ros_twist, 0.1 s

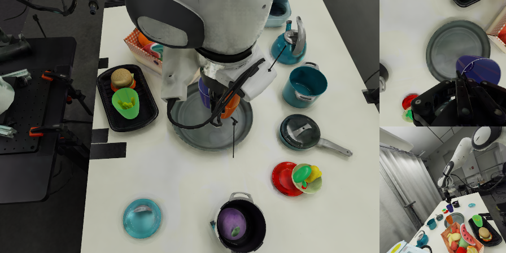R 643 -152 207, 2 17 -99, 11 98 17, 3. Camera 559 -465 692, 4 45 -89, 100 -9 0

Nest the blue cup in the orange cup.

twist: {linear: {x: 0.113, y: 0.088, z: -0.004}, angular: {x: 0.00, y: 0.00, z: 0.33}}
gripper: {position: 0.000}
